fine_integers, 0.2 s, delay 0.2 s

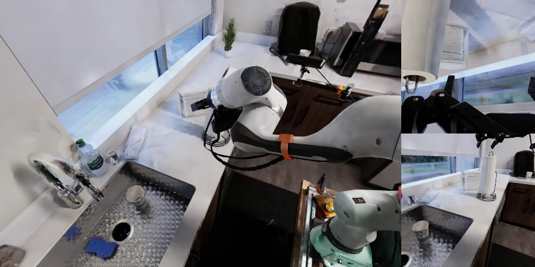R 626 -100 358, 57 -45 -68, 61 79 -2, 88. Camera 375 446 805, 31 -63 -71, -89 -45 0
62617,-9966,35774,7488,22279,-3468,8756

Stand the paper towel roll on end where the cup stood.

59814,-19879,36512,9002,21306,-4192,8780
